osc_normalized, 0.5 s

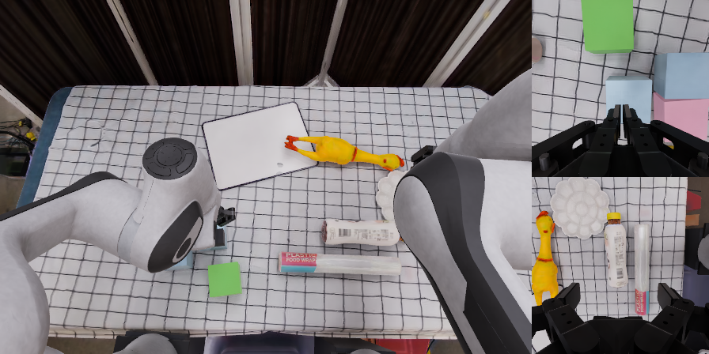R 331 -248 309, -1 0 -100, -100 2 1, 85. L 309 128 137, -5 -1 -100, -16 99 0, 4. Camera 159 1 833, 37 1 -93, 6 -100 1

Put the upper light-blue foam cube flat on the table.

[0.000, 0.000, 0.000, 0.000, 0.000, 0.000, -1.00, 0.003, 0.017, -0.059, 0.011, -0.014, 0.535, -0.68]
